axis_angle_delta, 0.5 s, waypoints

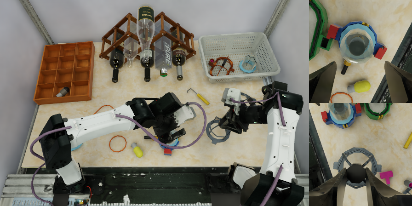R 179 -251 213, 27 74 -61, 94 -34 0, 28. L 179 -53 125, 16 -46 -87, -94 -34 0, 77. Camera -153 -37 957, 48 4 -87, 0 -100 -4

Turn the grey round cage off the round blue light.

right position: -1.3 -7.2 -4.3; rotation: -0.11 0.07 -0.99 19.5; gripper: 0.0
left position: 0.8 0.4 1.3; rotation: -0.13 -0.15 0.98 5.0; gripper: 7.8
